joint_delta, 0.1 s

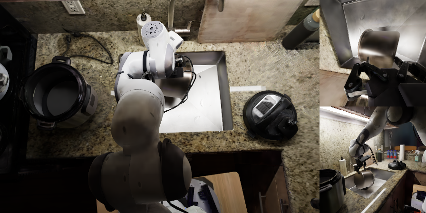R joints 25 29 -34 -108 5 133 0, 626 -106 39, -2 -21 -98, 13 97 -21, 88. Camera 242 4 989, 23 -4 -97, -15 -99 0

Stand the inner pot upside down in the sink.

R425486535496573496395500
